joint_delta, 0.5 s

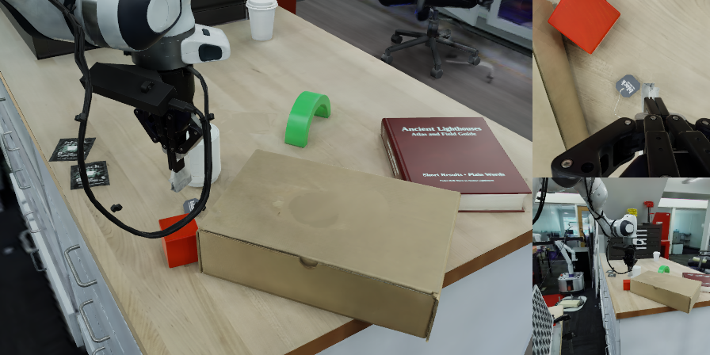R joints 20 23 7 -105 -3 129 12, 576 279 96, 0 -1 -100, -27 96 -1, 3. Camera 196 -361 590, 54 61 -58, 75 -66 0

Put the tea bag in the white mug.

R495493504491502502496497
